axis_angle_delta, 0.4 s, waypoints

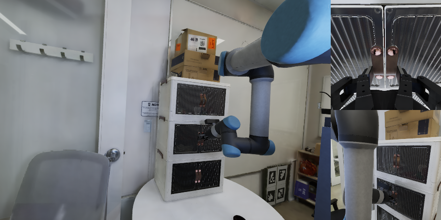R 676 -98 422, 86 -4 -51, -5 -100 0, 41. Camera -68 461 628, 94 -35 -3, -35 -94 6

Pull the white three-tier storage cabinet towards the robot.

position: -1.8 0.3 0.3; rotation: 0.00 -0.57 0.82 0.4; gripper: 0.0
